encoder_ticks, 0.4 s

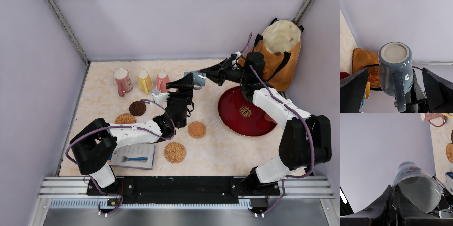R joints 9 91 64 16 -51 93, 397 -92 292, 49 86 -13, -26 1 -97, 7. L joints -57 98 56 43 -55 -89, 364 -31 262, 100 -3 0, 0 -1 100, 86. Camera -107 17 855, 49 4 -87, 1 -100 -4
2147,3089,2775,2233,1468,3108,7,1398,3161,2690,2533,1424,1040,86

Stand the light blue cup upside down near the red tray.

2147,3089,2775,2233,1468,3108,0,1422,3195,2730,2526,1466,1038,87
